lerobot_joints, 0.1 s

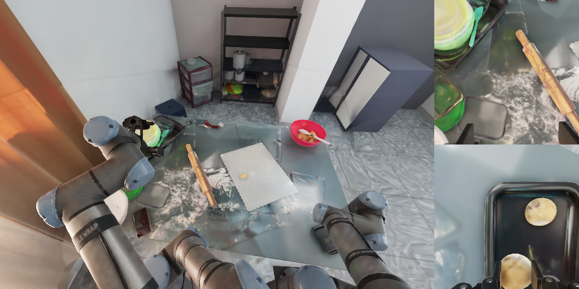R joints -108 -77 -143 -50 90 50, 245 -505 67, 0 0 -100, -93 -36 0, 33. L joints -44 -54 -110 -86 71 42, 373 350 426, 47 2 -88, 1 -100 -1, 87. Camera -71 48 992, 67 4 -74, 5 -100 0
{"right_j1.pos": -108.5, "right_j2.pos": -76.8, "right_j3.pos": -143.2, "right_j4.pos": -50.2, "right_j5.pos": 89.8, "right_j6.pos": 50.0, "right_grip.pos": 38, "left_j1.pos": -43.7, "left_j2.pos": -53.6, "left_j3.pos": -109.6, "left_j4.pos": -86.2, "left_j5.pos": 70.8, "left_j6.pos": 42.4, "left_grip.pos": 100}

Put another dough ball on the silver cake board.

{"right_j1.pos": -103.5, "right_j2.pos": -76.5, "right_j3.pos": -143.0, "right_j4.pos": -50.6, "right_j5.pos": 89.9, "right_j6.pos": 54.9, "right_grip.pos": 39, "left_j1.pos": -43.7, "left_j2.pos": -53.6, "left_j3.pos": -109.6, "left_j4.pos": -86.2, "left_j5.pos": 70.8, "left_j6.pos": 42.4, "left_grip.pos": 100}
